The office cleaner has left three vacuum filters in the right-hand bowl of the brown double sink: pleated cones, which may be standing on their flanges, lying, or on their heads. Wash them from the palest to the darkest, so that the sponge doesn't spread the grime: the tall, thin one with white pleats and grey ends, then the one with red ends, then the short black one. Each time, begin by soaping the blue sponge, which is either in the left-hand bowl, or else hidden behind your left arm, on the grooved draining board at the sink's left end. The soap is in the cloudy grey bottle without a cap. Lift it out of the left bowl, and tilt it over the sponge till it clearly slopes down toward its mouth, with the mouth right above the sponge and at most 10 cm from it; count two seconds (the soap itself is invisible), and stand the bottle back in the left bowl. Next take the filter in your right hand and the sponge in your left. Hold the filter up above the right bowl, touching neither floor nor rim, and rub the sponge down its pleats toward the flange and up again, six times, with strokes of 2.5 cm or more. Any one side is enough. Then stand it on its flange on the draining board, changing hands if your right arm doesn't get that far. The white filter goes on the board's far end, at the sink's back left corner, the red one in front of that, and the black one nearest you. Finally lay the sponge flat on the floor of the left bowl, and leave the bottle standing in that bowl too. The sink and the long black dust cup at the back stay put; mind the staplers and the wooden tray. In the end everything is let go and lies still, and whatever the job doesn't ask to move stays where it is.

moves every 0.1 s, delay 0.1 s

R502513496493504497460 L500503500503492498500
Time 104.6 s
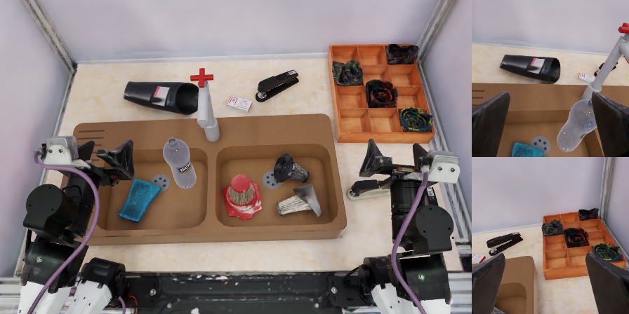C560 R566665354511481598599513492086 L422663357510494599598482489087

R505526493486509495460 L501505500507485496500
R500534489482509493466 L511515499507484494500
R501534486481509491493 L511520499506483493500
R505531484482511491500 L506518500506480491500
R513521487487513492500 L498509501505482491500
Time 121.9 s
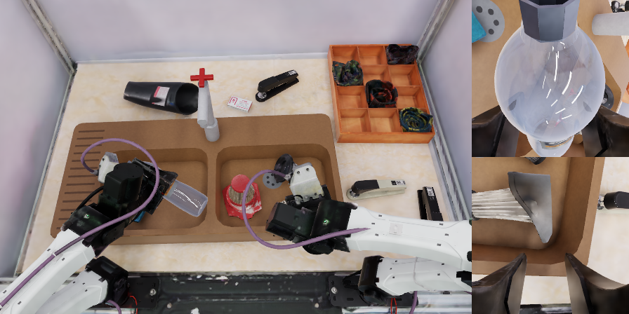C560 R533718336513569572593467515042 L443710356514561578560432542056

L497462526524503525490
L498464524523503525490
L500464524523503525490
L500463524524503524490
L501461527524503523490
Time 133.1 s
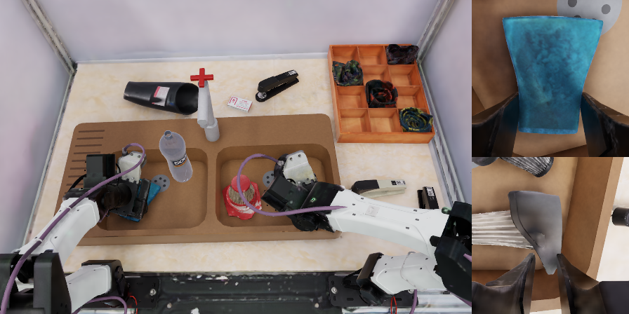C560 R533725345518575564592464516024 L417738352514586548595502468061

R500499500500500499477 L498501499499500501460
R506485495497499496490 L500487490495500499490
R512470491495498492490 L503473481490500498490
R502452495494492495490 L515455483494501491490
R490440500495486499490 L527440495502501484490
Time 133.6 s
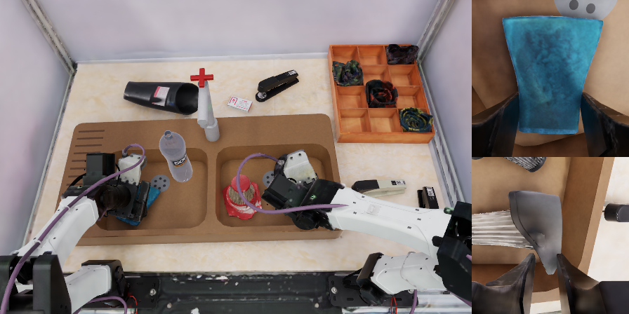C560 R534721344521576562590461518024 L417736348514590542595499469061

R481447503493480502490 L541444501509502476490
R477459503491475502490 L549456500510503472490
R484480500492479499490 L540473499507503477490
R486485499491479499490 L542476499506503477490
R484485500491479499490 L544479498505502476490
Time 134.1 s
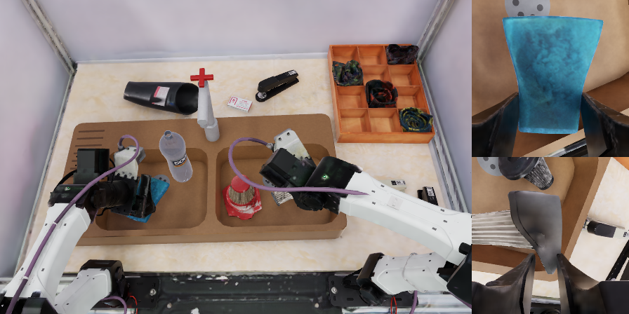C560 R528704346507579561585464537024 L428722346533583545592481467061

R483483502492481501490 L542480499505502478490
R480481504493482502490 L546475503508503478490
R480483502493482501490 L548471507509503478490
R480483502493482501490 L550470507510504478490
R480482503493482502490 L551468507509504477490
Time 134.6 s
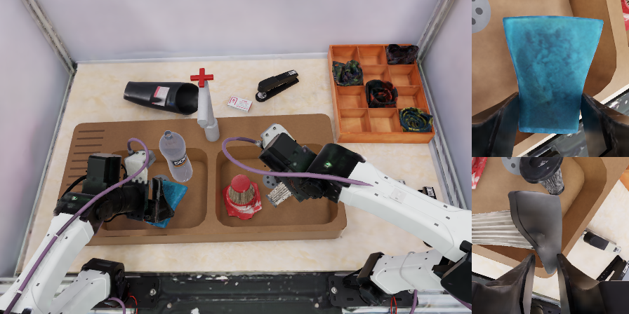C560 R523698347496583556576466556024 L442719341551575542586462465061

R481482503494483503490 L552466508510504477490
R481481503494483503490 L554465509510504476490
R484486501495486502490 L543468510510503480490
R483485502494485502490 L543467510510502478490
R482484502493483502490 L545465510511502476490
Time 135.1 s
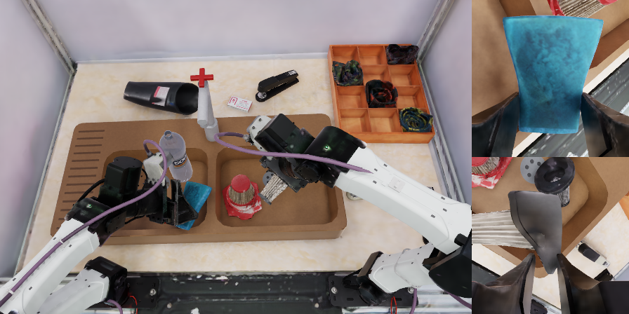C560 R518692349487586550565470569024 L457715339566564540575447460061

R481482503493483503490 L549465508511503475490
R479479503493481503490 L550466507511502473490
R480481501493481503490 L546466510511500473490
R481482501494482503490 L542468511512498474490
R485488500495486503490 L531466514512497478490
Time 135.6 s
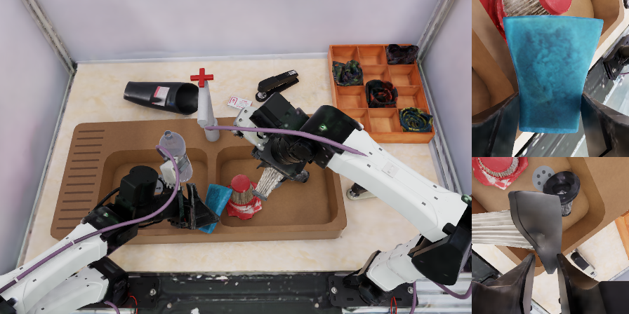C560 R513685351479589541552474581024 L472715335579550536562433458061

R487489499495488503490 L527466515512496480490
R487490499495489503490 L524467515512496481490
R486489501496490503490 L522472512511498483490
R487490501497491504490 L520475510510498485490
R488492500497492504490 L518473511510498485490
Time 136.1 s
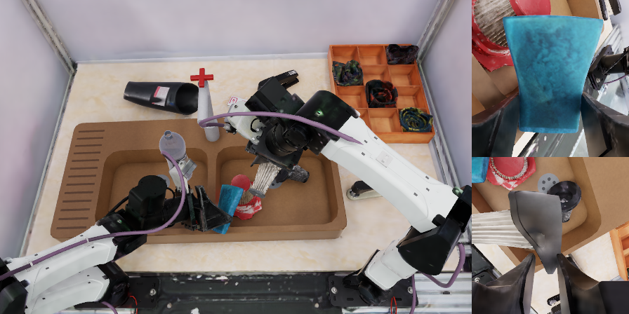C560 R510681352475590536543477588024 L479715335584540538554427458061

R489492500497493504490 L517474508510498486490
R489491501497493504490 L516475508510499487490
R488491501497493504490 L515477506509499487490
R490493500497494504490 L512477507508499489490
R491495499498496503490 L509478506508499490490
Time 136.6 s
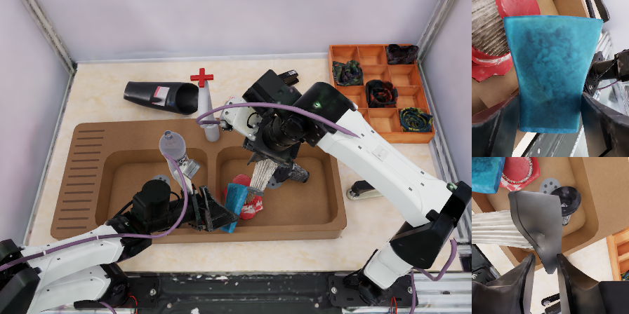C560 R508679353472590533537479590024 L483714336586533540549424457061

R493497499498497503490 L507478506508499492490
R493497499498497504490 L506478506508499492490
R492497499499497504490 L506478506508499492490
R492497500499498504490 L506478506508500492490
R493497500499498504490 L506479506507500493490
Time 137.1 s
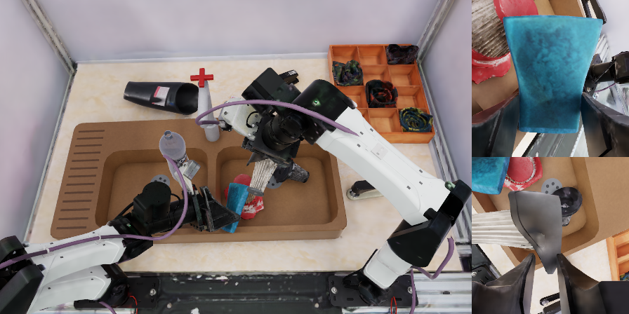C560 R507679353472591531535480591024 L484714336586531540548423457061

R494497501499499503490 L505482505506500494490
R496499501 L503486504505500496490
R498500501 L502489503504500497490
L502493502
L501495502
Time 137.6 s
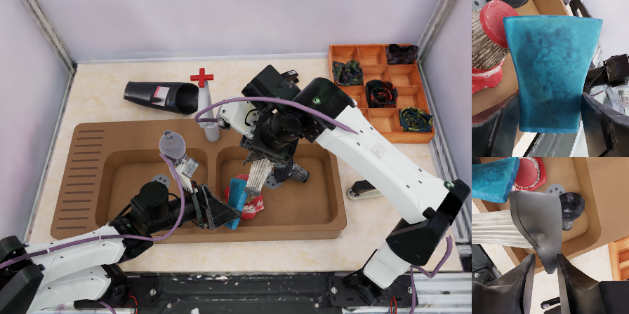C560 R506678352469590529535482592024 L485710337588524542544423453061

L501497501
L500498501
L500498501
L500498501
L500498501
L500498501
L500498501
hold
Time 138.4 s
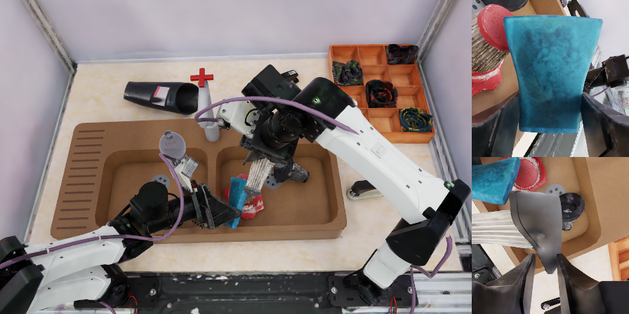C560 R506678353469590529535482592023 L485709337588523542543424452061

hold
hold
L499503500
L499503500
L500502500
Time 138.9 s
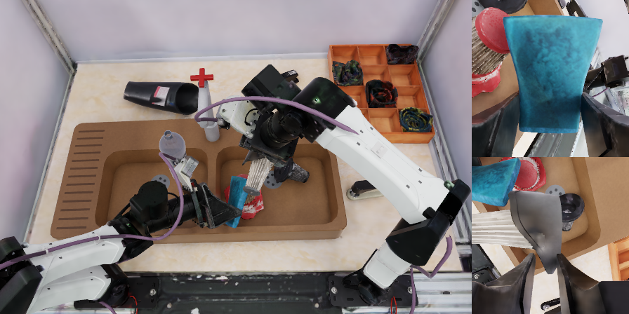C560 R506678353468590529535482592023 L485708337588523542543424451061

hold
hold
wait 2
L504493495495505501490
L508485491490509502490
L506478483494509500490
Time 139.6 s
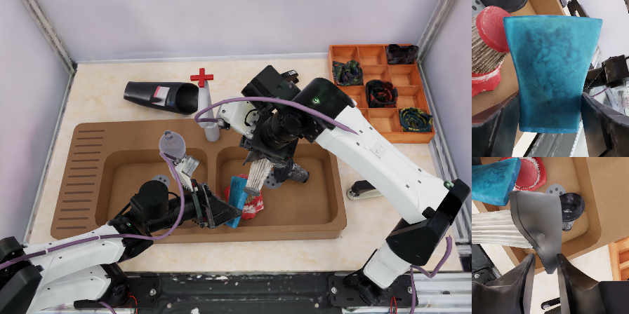C560 R506678353469590529535482592023 L486708337588524541543424452061

L501477474498508496490
L499488484500506496490
L506487500503506494490
R503500502 L513493519502506495490
R502500502 L516496530501505496490
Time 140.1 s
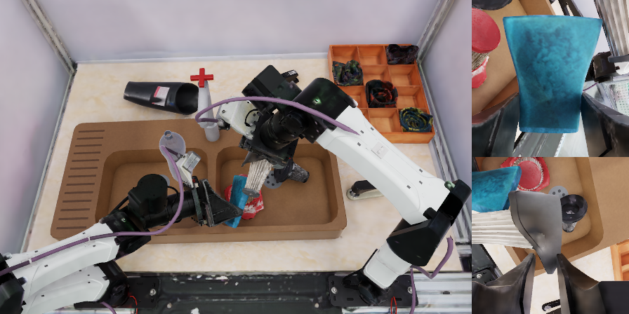C560 R505678352468590529534483592023 L486703335590526537541422453061

L514492530502503496490
L507493514502502497490
L502497498500501499490
L495498479
L490498465
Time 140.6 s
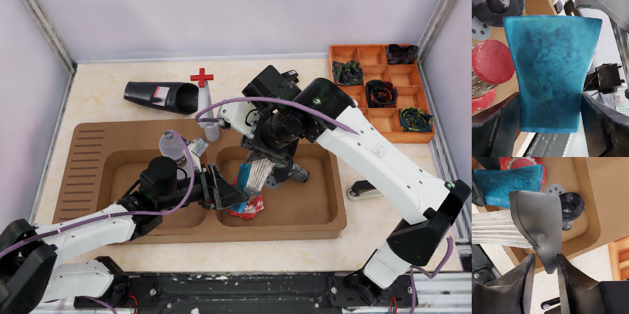C560 R506678353469590530535482592023 L489704344589527536542421455061

L488499461
L491497463501504497490
L497490470503506494490
R500500503 L505491493504507494490
R500499503 L511491511504507494490
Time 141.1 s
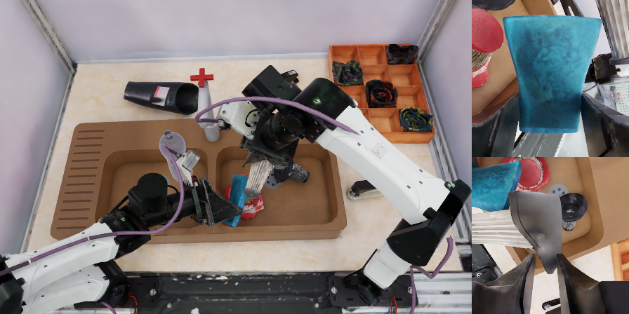C560 R506678352468591528534484593023 L486703335589526538543422454061

R500499503 L513492515503507495490
R498499502 L514493523502505496490
R496500500 L512495526501503498490
R496500499 L505495511501501498490
R497500499 L498502494499499501490
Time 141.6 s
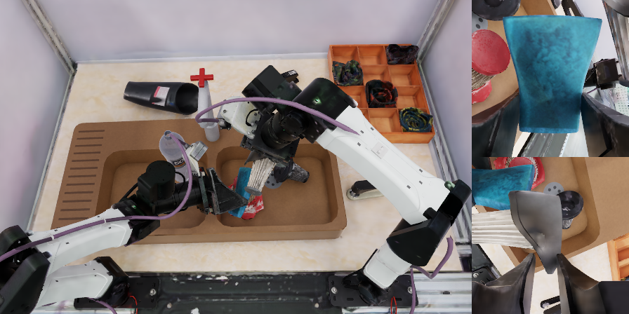C560 R506678353470590530535481592023 L489704343590527535542421455061

R497500499 L492499469500501499490
R498500498 L488498457501502499490
R499500499 L488501458500503499490
L496494471502505496490
R501500503 L503489484503507493490
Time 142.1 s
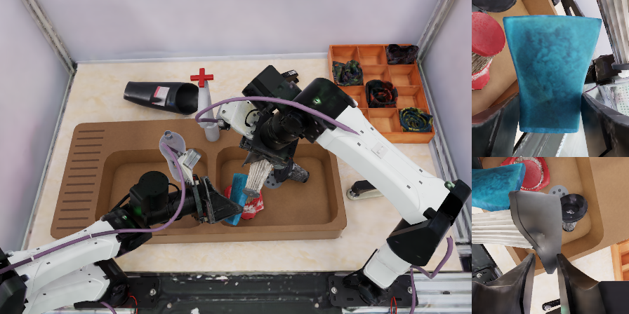C560 R505678352467590528534484593023 L486703336589526538543423454061

R502500504 L510491504503507494490
R502500503 L514494519502507495490
R501499503 L515494524502507495490
R499499500 L513492524502504496490
R498498498 L510494519502502497490
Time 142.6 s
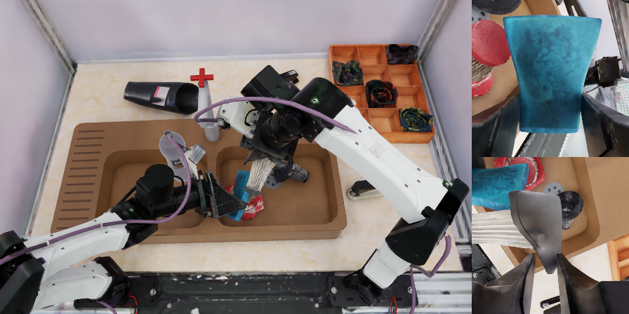C560 R506679353470591530535481592023 L488705341589528535543421455061

R499498497 L502495496501501498490
R499498497 L494500478499500500490
R499498497 L492501475
R500498498 L490499465500502499490
R502499499 L492494461502505496490
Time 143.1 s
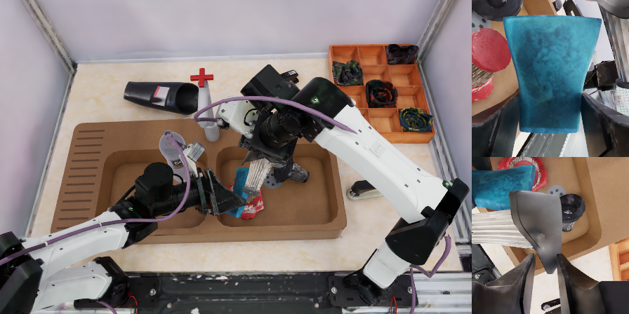C560 R505678353468590529534483592023 L487703340589527538543422455061

R503500500 L498492472503507495490
R503499501 L504488488505508493490
R503499502 L512492512503506495490
R503499502 L515497526501505496490
R500500500 L515495530501504497490
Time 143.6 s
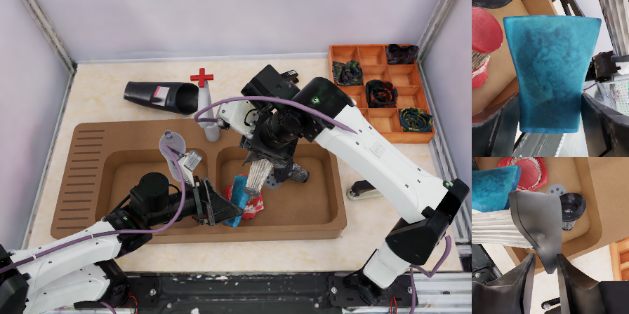C560 R506678352469591529535483592023 L487704337589527536542422454061

L510491521503503496490
L507489507504504496490
R500500498 L499492484503503497490
R500500498 L493497470500501499490
R500500498 L489500466
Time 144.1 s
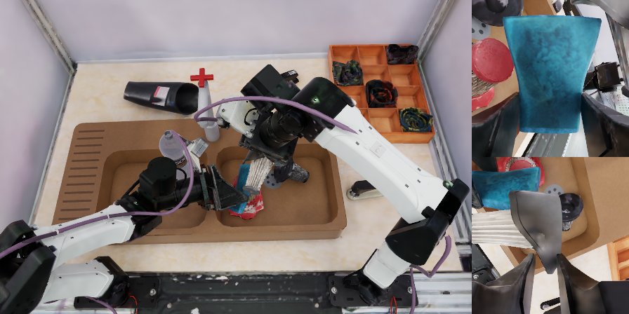C560 R506678353469590530535482592023 L489704343590526536542422454061

R501501498 L490498463500502498490
R501502500 L494493466502505496490
R501504501 L502492487502506495490
R501504501 L509492506503507495490
R501503502 L514497524501506496490
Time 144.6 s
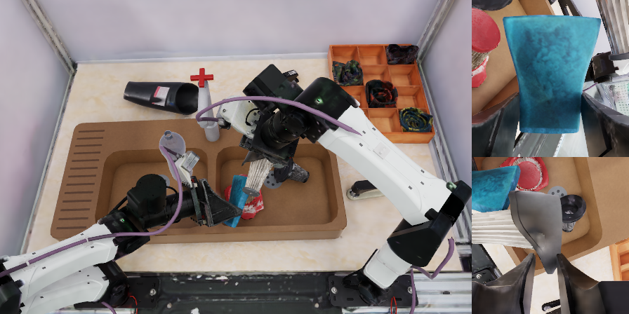C560 R505677352467590529534483592023 L486702335589525537541422453061

R500503502 L516497535501504497490
R498503500 L513494527502503497490
R498504500 L505493506502502497490
R498503499 L499496489501501499490
R498503500 L493497472
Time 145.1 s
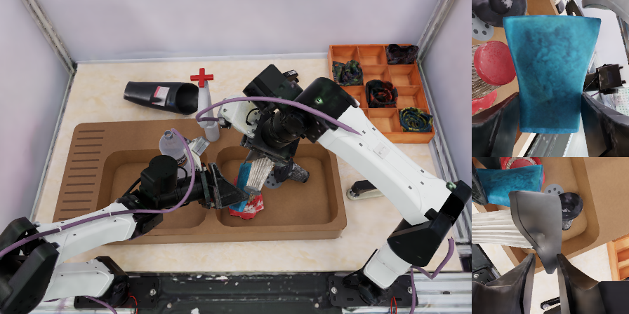C560 R506677353469590530535481592023 L489704345589527536542421455061

R498503499 L489498460500501499490
R499502499 L487503458
R500502500 L493497466501504497490
R501502501 L499490477503506494490
R501502502 L507492499503507494490
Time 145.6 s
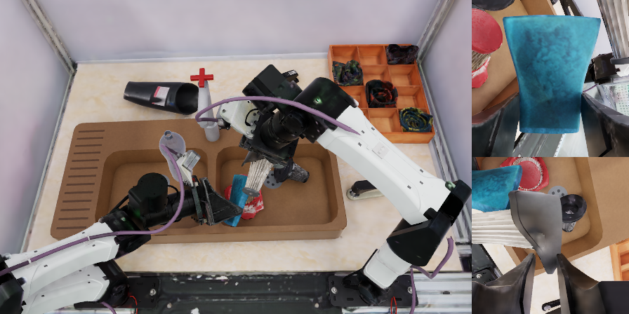C560 R505678352467590528534484592023 L486702335589526538543422454061

R502501502 L512494515503507495490
R502501502 L513494521503506495490
L513493525502504496490
R499497498 L511493523502502497490
R498497498 L504494504501501498490
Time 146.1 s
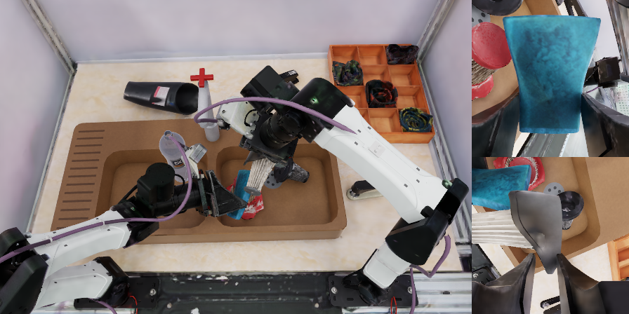C560 R506679353470591530535481592023 L489704342590527535542421455061

R499497498 L497501486499500501490
R499497498 L491498466501501499490
R499497498 L487496455502502498490
R501497500 L490495458502504497490
R502497501 L499491476502506495490
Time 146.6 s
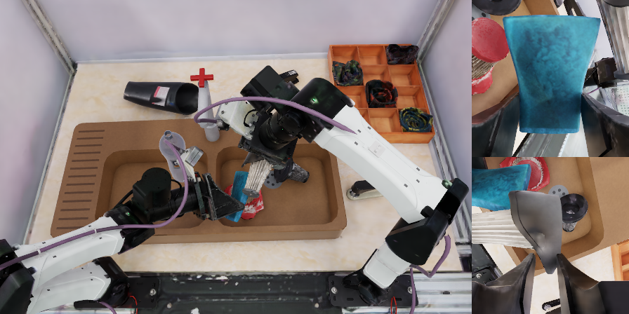C560 R505679352468591527534484593023 L486704337588527538544422455061

R503496504503501500490 L507487492503508493490
R503497504503501499490 L513491511503507494490
R502497503503501500490 L516492524502507494490
R500497501 L516490529503506495490
R499497499 L512491524503503496490
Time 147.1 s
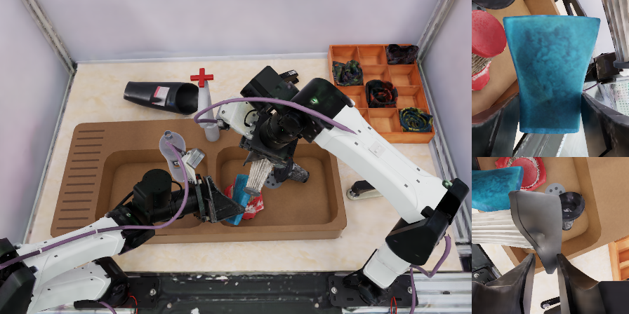C560 R506679353470591529535482592023 L488705339589528536542422455061

R500498497 L508493513502502497490
R500499497 L500495490502502498490
R500499497 L493497473
R499501497 L491498470500501499490
R499502498 L489499464500502499490
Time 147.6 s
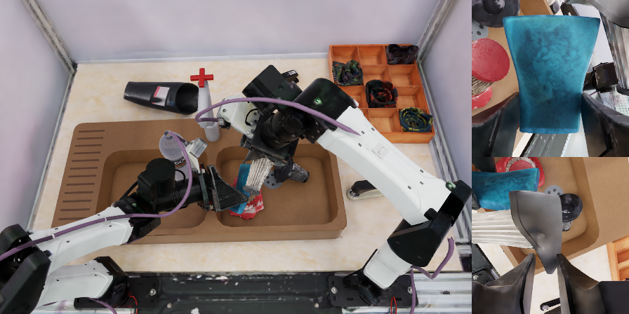C560 R506678353468590530535481592023 L489703341590525537541422453061

R500503500 L493497466500503498490
R500504501 L496499471500504497490
R501504502 L497505481500504497490
R501504503 L498509492500504497490
R501504503 L498512497499504498490
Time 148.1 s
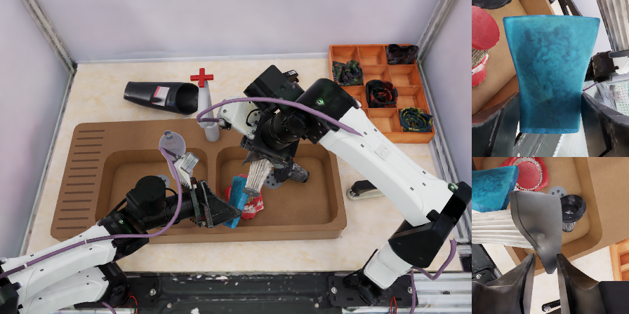C560 R506677352467590529534483592023 L485702334589525538542422453061

R499504502 L497514499499504498490
R498503501 L496515500499503499490
R497503500 L496514499500503499490
R498501499 L497514498500503499490
L496513498500503499490
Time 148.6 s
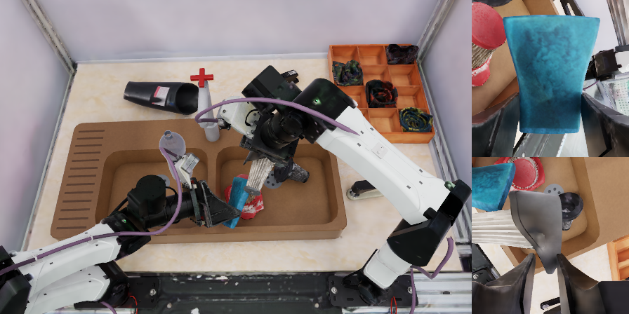C560 R506678353469590530535481592023 L485705335590524536540422453061

R499499498 L496513499500503499490
L496510497
L498508495500503499490
L498507494
L498507494
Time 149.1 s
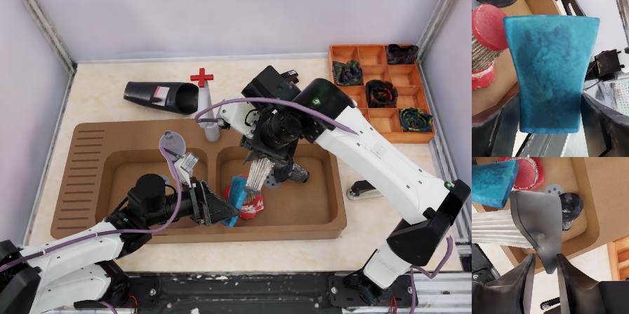C560 R506678353469590530535481592023 L484707337590524536539421452060

L498508494
L497509494
L498508495
L499504497
hold
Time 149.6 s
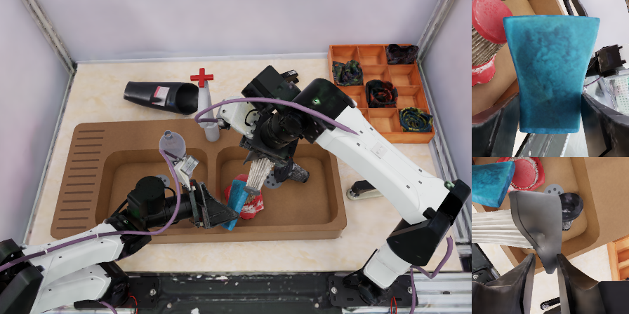C560 R506678353469590530535481592023 L484709335591524534539421452060

hold
hold
hold
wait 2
R494501498495503505490 L487509496497500507490
R487503496490507510490 L475518491494501515490
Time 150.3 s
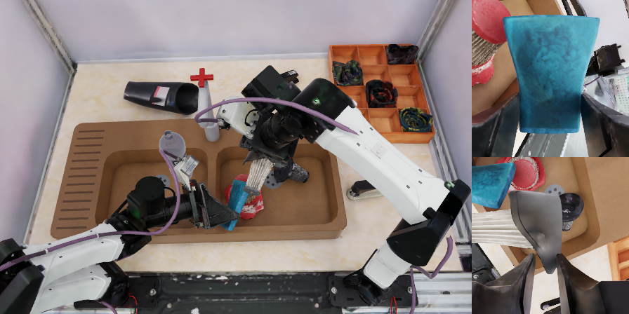C560 R506678353469590530535482592023 L484708335591524533538421452060

R486504496489507510490 L474519490493501515490
R485506498488510511490 L467515490493501518490
R484508499487510510490 L463511492494501520490
R482510500485511511490 L455505495495501522490
R482512501484511511490 L453504498498500521490
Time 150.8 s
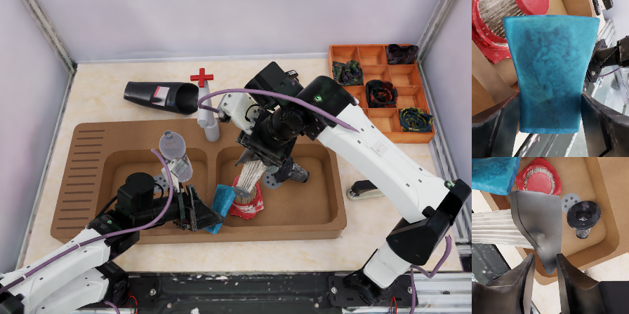C560 R502678351460589523542496591023 L473712335585539536552427455060

R483512501484511511490 L452510498497501521490
R484511500484511511490 L451516499497500522490
R487508500487509508490 L464513495496502517490
R488507500487508508490 L467511498498502515490
R488507501486509509490 L467513500499501515490
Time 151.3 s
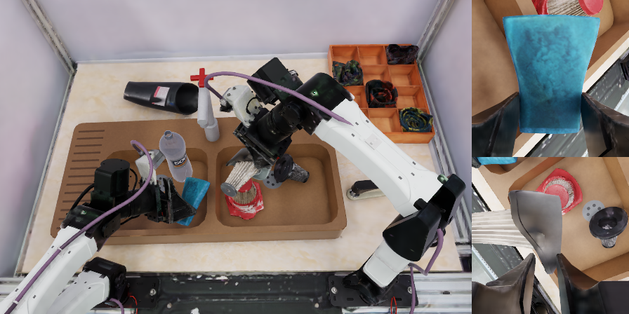C560 R497681350452587514551514585023 L456713340572555542569442458060

R488508501485509510490 L462515505499499516490
R490508501487508508490 L469511505499499513490
R490506501487508508490 L469511506499499514490
R489505501487508509490 L466512508500498515490
R490506502485509510490 L459514512500495517490
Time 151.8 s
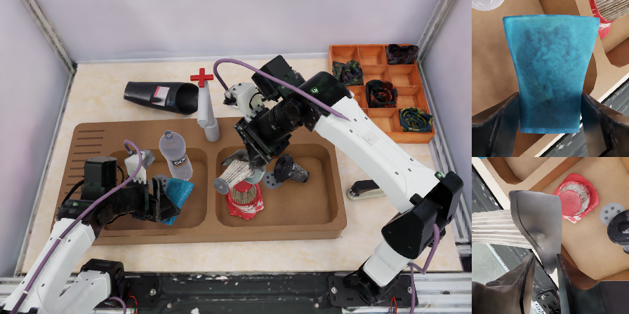C560 R495682350445583508556529577023 L444720343561566544579453461060

R491506502487508508490 L467510510500496514490
R490504502486509509490 L467511509498495516490
R488503502485509511490 L465512509497493518490
R489504502485509511490 L465511509497492517490
R488504504483511513490 L464510509497489520490
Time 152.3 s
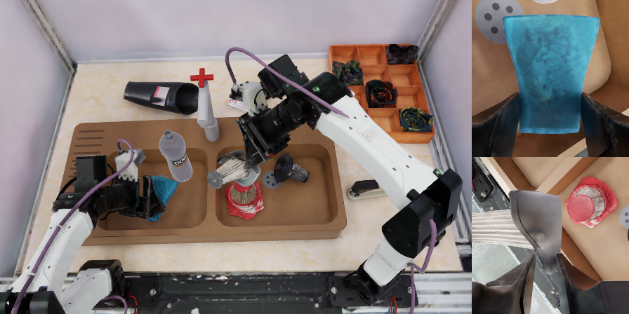C560 R493684351438579503560544566023 L431726347545575548589468467060

R486501504482512515490 L467508510497488523490
R481502505481514518490 L476501516500488525490
R477502506480515519490 L484495522503488526490
R473505504482513518490 L492506516503491521490
R470504504484512518490 L494519509501492515490
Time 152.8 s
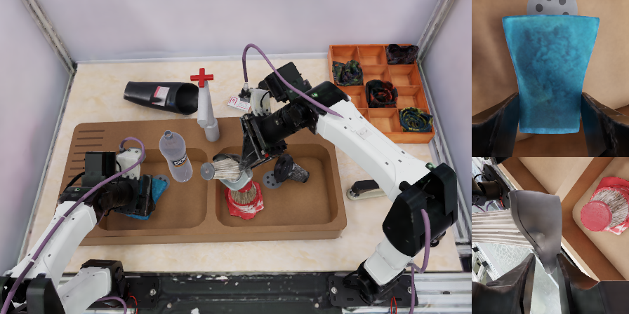C560 R488690352429570497562565544023 L424730351521584549596491474060

R471502503488510516490 L493528501498492510490
R468508502488509515490 L494525496497494507490
R464511500488509515490 L495513497498495504490
R462515498488508514490 L497501502501496502490
R469509498490505511490 L497500501501496502490
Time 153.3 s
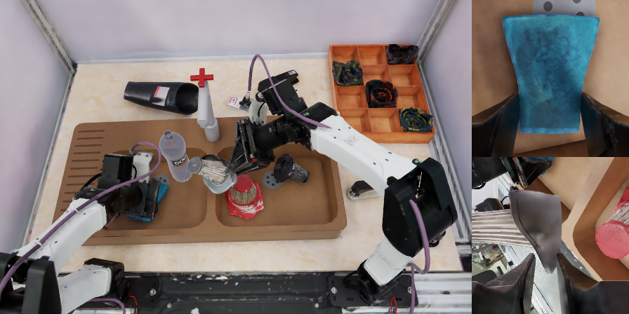C560 R479698352419559498557579522023 L424737352511586549597500477060

R472507501492504510490 L497501500500496502490
R476507503493503508490 L497502497499497502490
R478511499493503507490 L498502496498498501490
R480513497492502506490 L499502496
R483511496493501505490 L500501497
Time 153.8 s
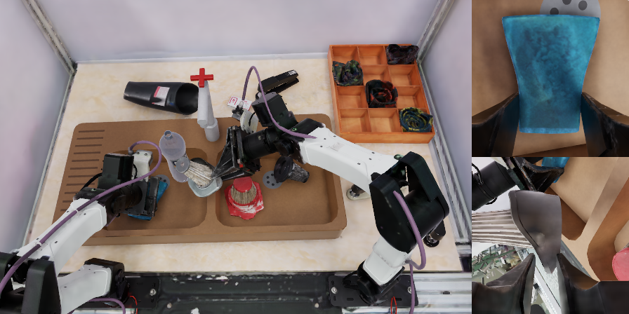C560 R472701352415553498553584513023 L423737352509586550598502480060

R485508498494501505490 L500501497
R487506498495501505490 L500501497
R488506497495500504490 L500501497
R488508496495500503490 L500501497
R488508496496500503490 L500501498
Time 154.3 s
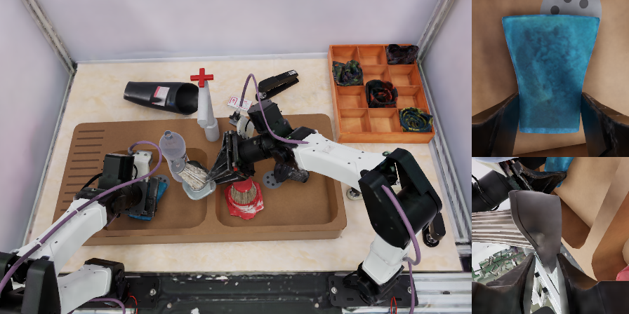C560 R468705352414550498550586507023 L423737352508586550598502480060

R490506495496499503490
R493505496497499502490
R495503497498499502490
R496502497
R496502497
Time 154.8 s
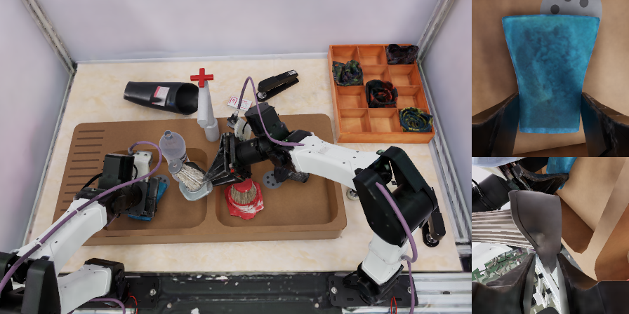C560 R467706352413549498549587505023 L423737352508586550598502480060

R496503496
R497503496
R498503496
R499501498
hold
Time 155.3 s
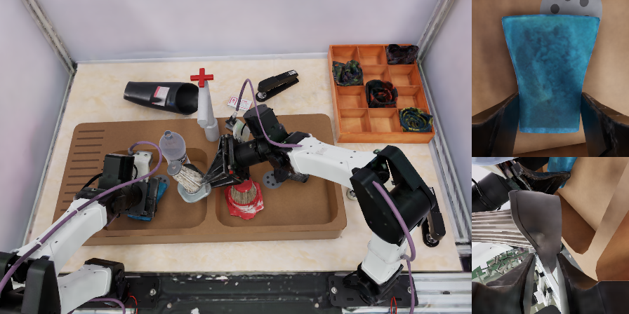C560 R466706351412548496548588504023 L423737352508586550598502480060

hold
hold
hold
L500500500500500501524
L500500500500500500524
L500500500500500500523
